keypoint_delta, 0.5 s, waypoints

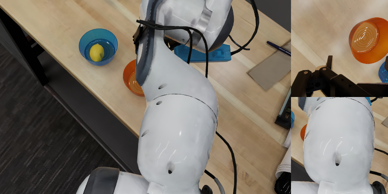R 70 874 493, -25 97 -4, -95 -25 -16, 85. Camera 1002, 0 92 40, 100 0 0

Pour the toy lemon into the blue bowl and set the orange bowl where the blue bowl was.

R505502505501502498492497499
